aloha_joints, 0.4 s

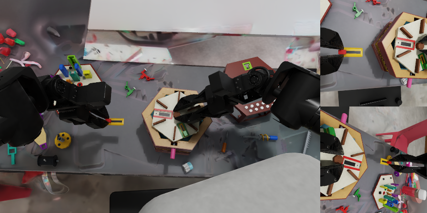R joints -41 -47 64 -102 -24 17 48, 377 -6 148, -6 77 -63, 100 9 1, 19. L joints -59 68 -80 -116 18 35 -53, 371 207 139, -4 -38 -92, -100 7 1, 10. Camera 151 56 914, 31 -2 -95, -5 -100 0
[-1.022, 1.182, -1.393, -2.030, 0.308, 0.615, -0.931, 0.10, -0.712, -0.813, 1.116, -1.773, -0.427, 0.304, 0.844, 0.21]

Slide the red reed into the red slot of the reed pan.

[-1.083, 1.036, -1.399, -2.000, 0.264, 0.703, -0.991, 0.00, -0.712, -0.813, 1.116, -1.773, -0.427, 0.304, 0.844, 0.00]
